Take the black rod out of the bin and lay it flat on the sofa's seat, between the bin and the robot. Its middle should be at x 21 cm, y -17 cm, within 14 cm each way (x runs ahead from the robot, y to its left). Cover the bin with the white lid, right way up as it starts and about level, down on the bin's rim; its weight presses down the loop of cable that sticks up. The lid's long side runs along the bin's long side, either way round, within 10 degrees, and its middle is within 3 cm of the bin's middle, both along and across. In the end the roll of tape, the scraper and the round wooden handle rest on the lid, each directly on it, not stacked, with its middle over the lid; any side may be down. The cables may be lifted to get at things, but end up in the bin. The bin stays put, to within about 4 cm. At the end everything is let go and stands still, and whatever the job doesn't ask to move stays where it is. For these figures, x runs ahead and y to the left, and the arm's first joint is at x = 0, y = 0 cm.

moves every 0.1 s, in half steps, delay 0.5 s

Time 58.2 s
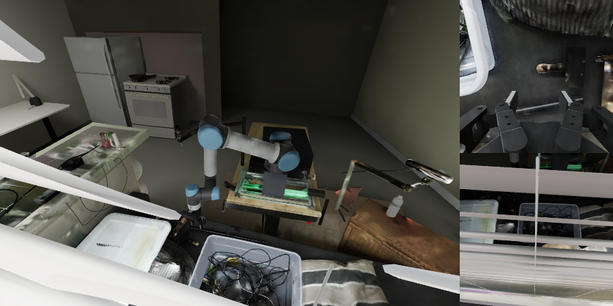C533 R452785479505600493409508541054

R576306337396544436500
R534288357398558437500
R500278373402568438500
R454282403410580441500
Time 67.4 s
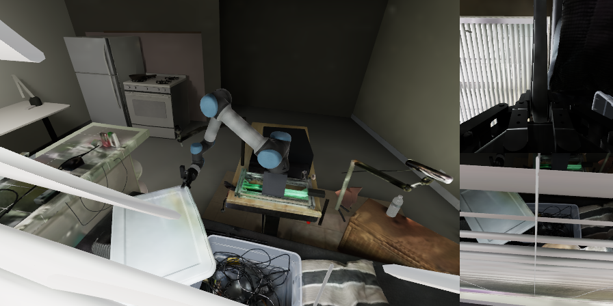C533 R433719495484500401499600501018

R632490484498430496490
R641488454498430496490
R645484433498430496490
R647494422499432497490
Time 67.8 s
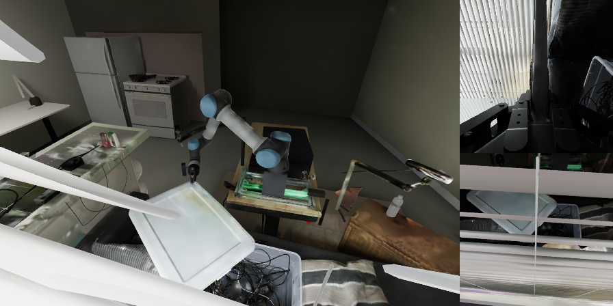C533 R446719505512501401499600501018

R645506418499432497490
R624550428499442497490
R601588437499450497490
R571630451499462497490
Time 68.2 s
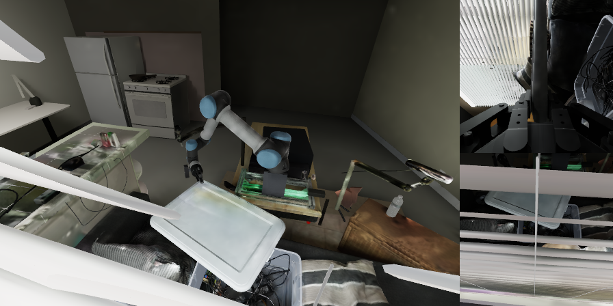C533 R461718504540501408499600501018

R548660460499472497490
R529678467499480497490
R518690469499484497490
R509690465499490497490
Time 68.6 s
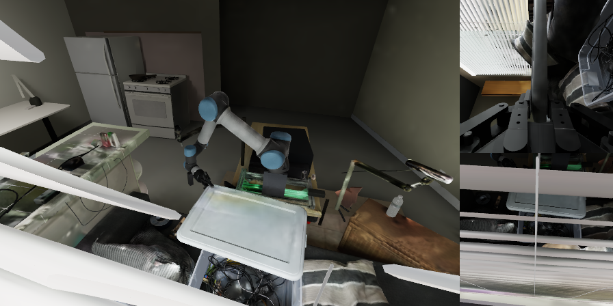C533 R477720495563501422499600500018

R500688460501496496490
R491676448502504497490
R483662439503510495490
R475642426505514496490
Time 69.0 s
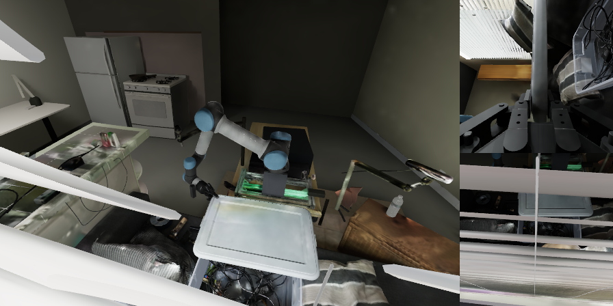C533 R483737490572501431499600500018

R470624415508516496490
R472594408507514497490
R476568403508510498490
R480544403507506500490
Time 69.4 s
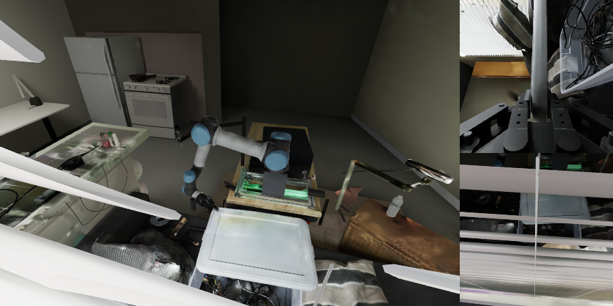C533 R482759485574502433499600501018

R485528406509504501490
R491524427507502500490
R496524447
R500520467
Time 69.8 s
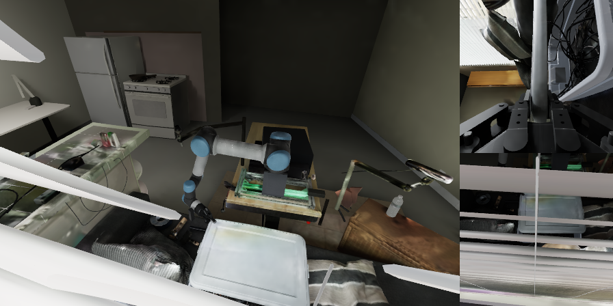C533 R478775476570503428499600504018

R505516482
R507510490499500497522
R508506496499500497522
R509506494508500505522
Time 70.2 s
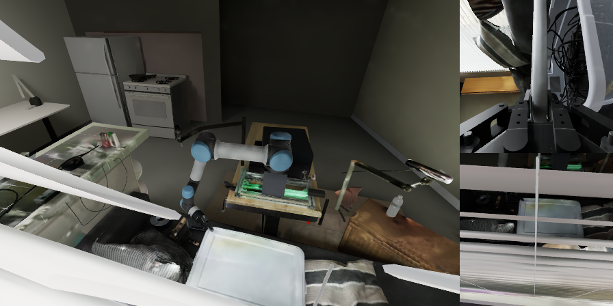C533 R475779465568507427498600507018

R511508495517500514522
R511510495528500523514
R508510496535500530500
R501508503537500531500
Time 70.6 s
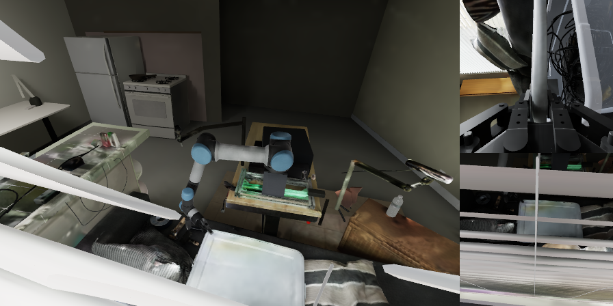C533 R474781463568508427497600508018

R493508510535500530500
R479506525528500526500
R465504539523500520500
R450500554516500515500
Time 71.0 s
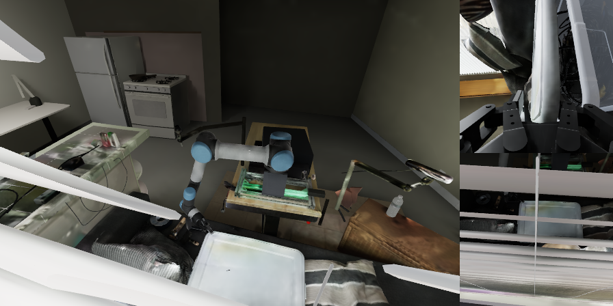C533 R475782462567515428492599514040

R439498567512500510500
R433494573511500509500
R431492576509500508500
R445490557506500506500
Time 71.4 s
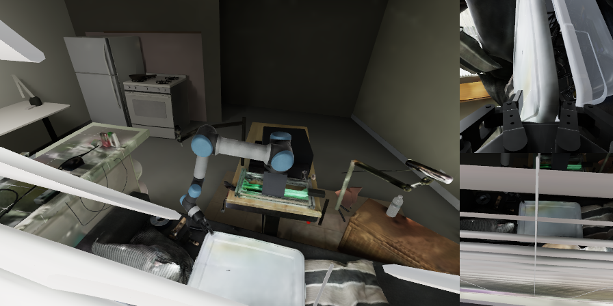C533 R475784463564534431480594527041

R461492541
R476494525
R487494516
R492496509
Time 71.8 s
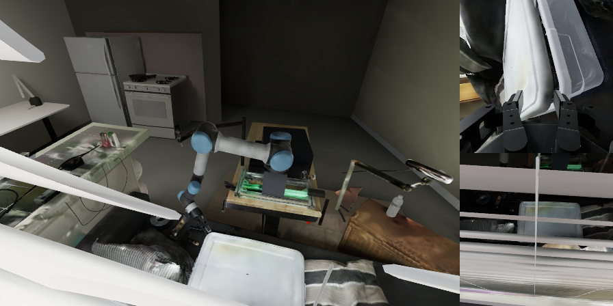C533 R468784470562541433475591533041

R496496507
R497496505
R498496503
hold
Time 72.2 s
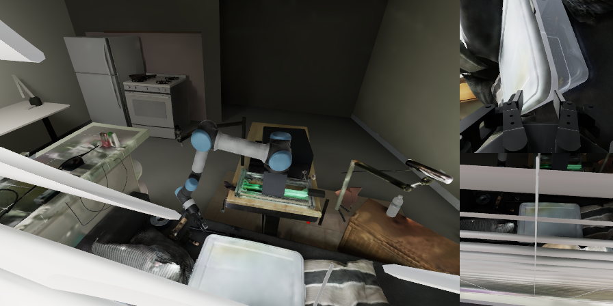C533 R463784475561543434473590534041

hold
hold
hold
hold
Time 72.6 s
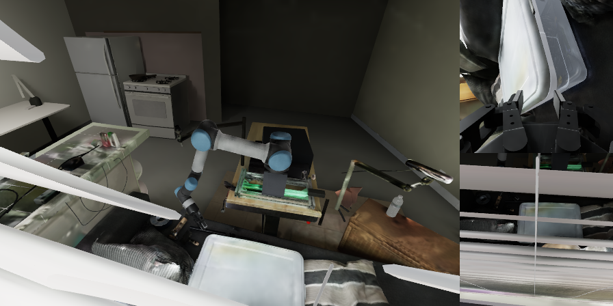C533 R463783476561543434473590534041

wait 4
R495504504503498502500
R487508508507496507500
R466516526516490520500
R445522540525486531500
R414534565537478549505
R386542586548472562505
R361550605559468575508
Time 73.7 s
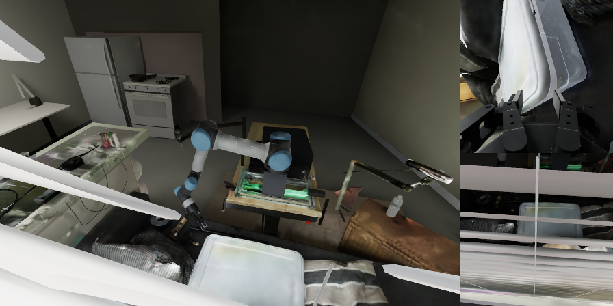C533 R462783476561544434473590535041

R341556618567464584508
R331556626570462589506
R326556630573460593506
R333556622567464587505
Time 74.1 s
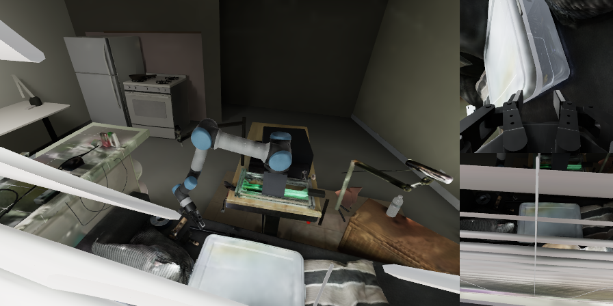C533 R457786481559557442461582541041

R343556615563466580505
R369574598549474561500
R390590583537480546500
R420588563523488530500
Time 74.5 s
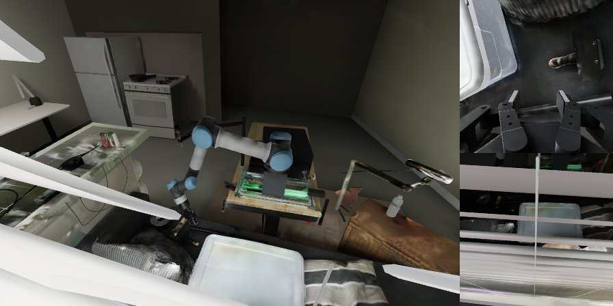C533 R440793494542585468431552550049

R444580545515492517500
R467558528508496510500
R482540517504498505500
R492524509
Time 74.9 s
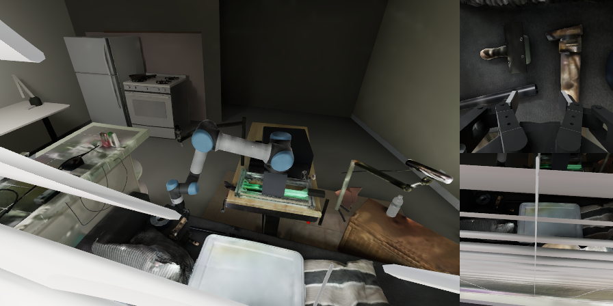C533 R420800508513599496413513547054

R498516506
R499510504
R502508504
R501506503
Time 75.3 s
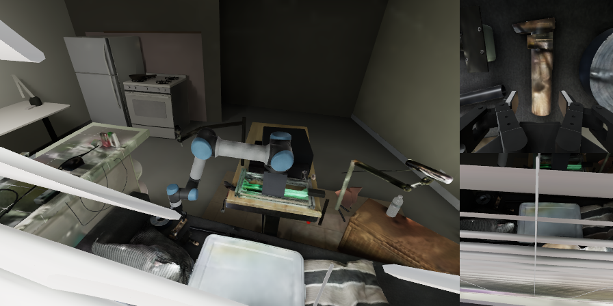C533 R412809514503600504410501544054

R502504501
hold
hold
hold
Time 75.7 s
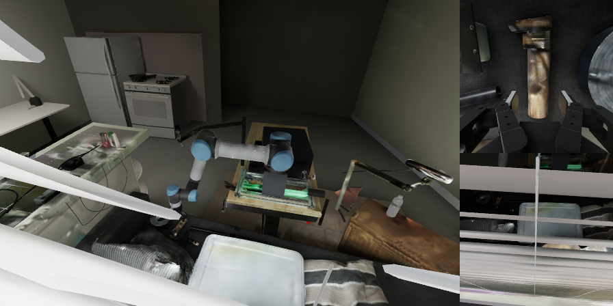C533 R411811515502600505410500544054

hold
hold
R500512500
R501526503
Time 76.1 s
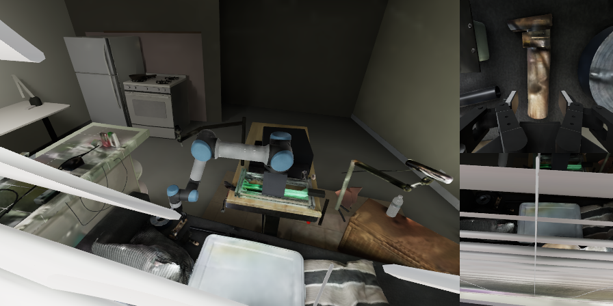C533 R412812515502600505410500544054

R501548503
R501568506501502498500
R501572506
R501570506
R502556504
R503544502
R503530502
R502520501
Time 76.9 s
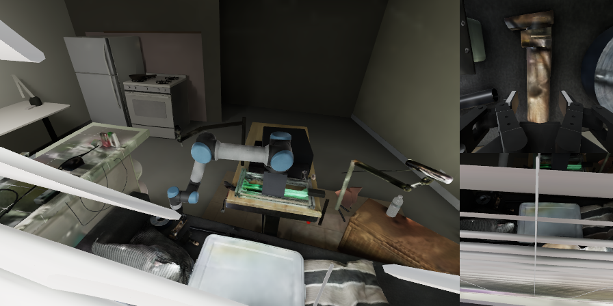C533 R412816515502600505410500544054

R502512501500500500460
R502506501500500500460
R502502501500500500460
R502498501
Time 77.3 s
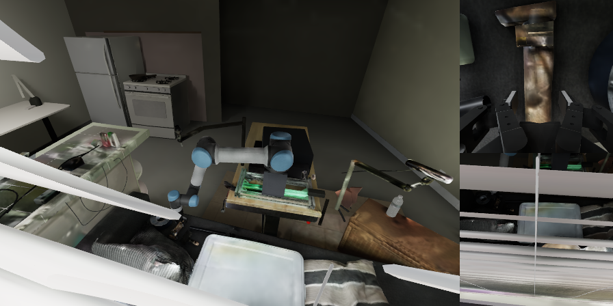C533 R412823516503600505410500545054

R500492500500500500462
R503482499500500500463
R500466500500500500463
R500450500500500500463
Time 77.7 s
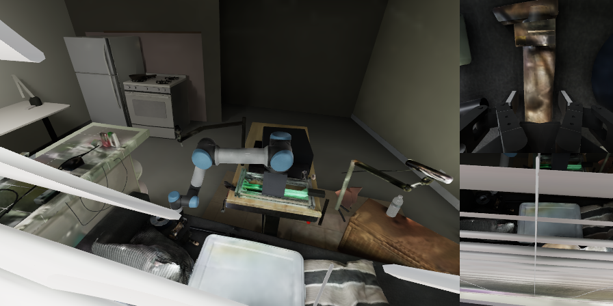C533 R412825516503600505411500545046

R497442501
R496438499
R494450501
R494462501
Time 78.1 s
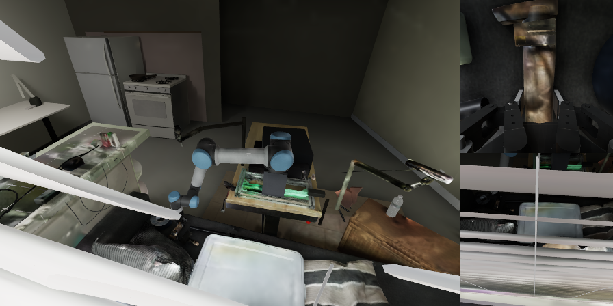C533 R412825516503600505411500545037

R494474501
R494482501
R493486500
R493490500
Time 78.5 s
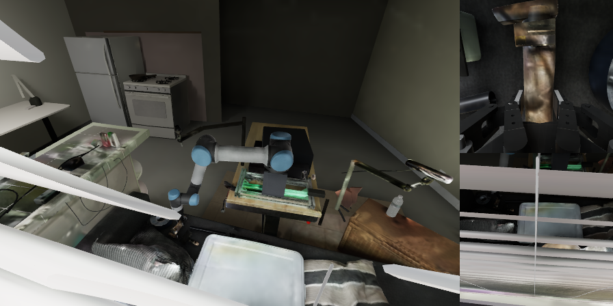C533 R413820516503600505411500545037

R494490501
R496494499
hold
hold
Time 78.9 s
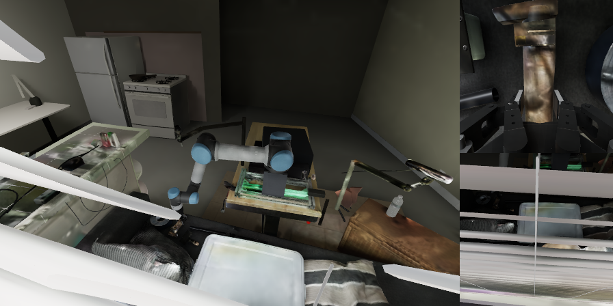C533 R413817516503600505411500545037

hold
hold
hold
hold
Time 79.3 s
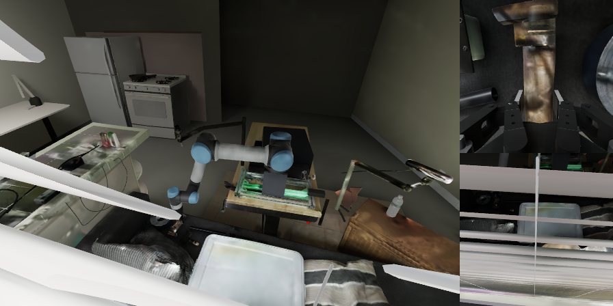C533 R412816516503600505411500545037

R504490498
R508478496
R514440490500496500490
R520408484
R527370477500492500490
R533344472500492500490
R548326460500490500490
R565318449500488500490
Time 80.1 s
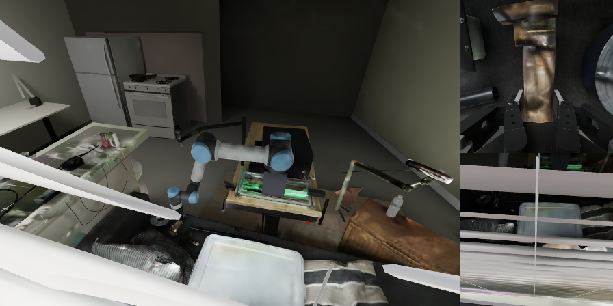C533 R412815516503600505411500545037

R592330429500486500490
R615344413500484500490
R643374395500482500490
R665402384500480500490
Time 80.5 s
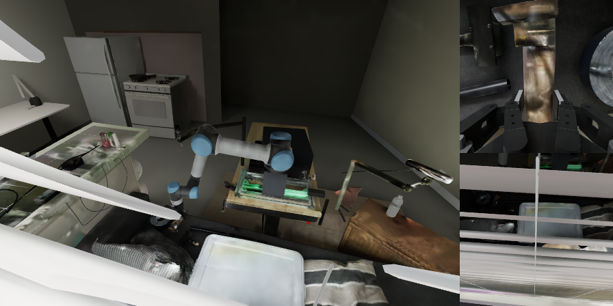C533 R415801514503600505410500543037

R677434377498480499490
R681460375498482499490
R687476369498482499490
R693488363498482499490
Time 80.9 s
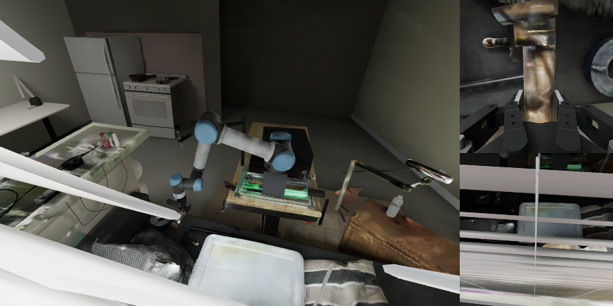C533 R425781506503600506407501538037

R699492358500480500490
R704496354500480500490
R707496353500480500490
R708498355500480500490
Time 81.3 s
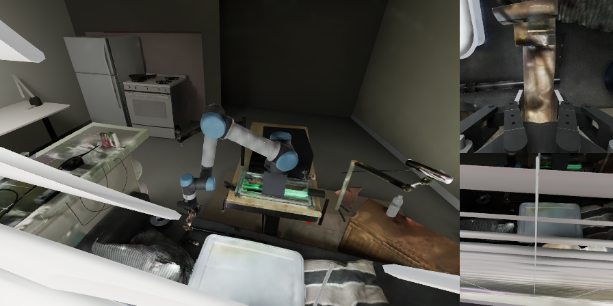C533 R445772492503600506405501530037

R708498355498480499490
R709498353498480499490
R709500353498480499490
R711500354498480499490
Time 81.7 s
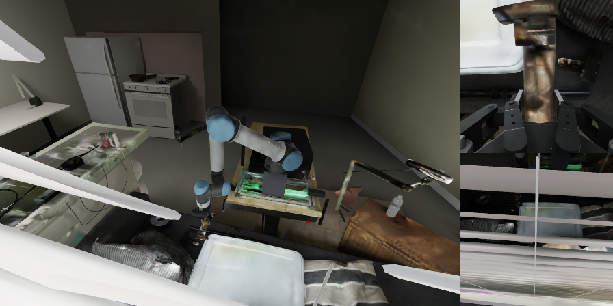C533 R468771475503600506403502523037

R713502355499480497490
R714502356499480497490
R713502358499480497490
R712502357499480497490
